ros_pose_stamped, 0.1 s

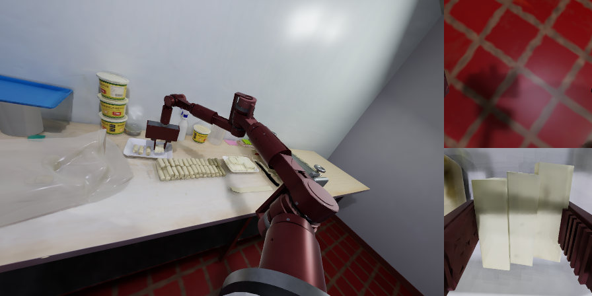R 734 -644 50, 12 -10 -99, -67 -74 0, 44. L 459 420 -392, 49 2 -87, 2 -100 -1, 92. Base. Head -64 40. Camera 199 -44 555, 26 -86 -44, -84 -42 33
right_pose: {position: {x: 0.7335, y: -0.6441, z: 0.0504}, orientation: {x: 0.931, y: -0.358, z: 0.072, w: 0.026}}
right_gripper: {position: 0.0445}
left_pose: {position: {x: 0.4589, y: 0.4205, z: -0.3923}, orientation: {x: -0.967, y: -0.007, z: -0.256, w: 0.008}}
left_gripper: {position: 0.0920}
base: {forward: 0.0000, left: 0.0000, turn_left: 0.000}
head: {pan: -1.112, tilt: 0.699}

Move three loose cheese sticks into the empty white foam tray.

right_pose: {position: {x: 0.7347, y: -0.6469, z: 0.0389}, orientation: {x: 0.931, y: -0.357, z: 0.072, w: 0.027}}
right_gripper: {position: 0.0421}
left_pose: {position: {x: 0.4589, y: 0.4204, z: -0.3923}, orientation: {x: -0.967, y: -0.007, z: -0.256, w: 0.008}}
left_gripper: {position: 0.0913}
